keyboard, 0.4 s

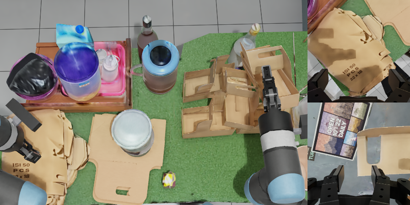R 281 898 315, -2 18 98, 29 94 -17, 40. L -353 1035 172, 1 100 3, 74 2 -67, 85. Camera 1351, 0 96 27, 100 0 0

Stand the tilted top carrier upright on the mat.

R> d1 r1 w2 i1 x1
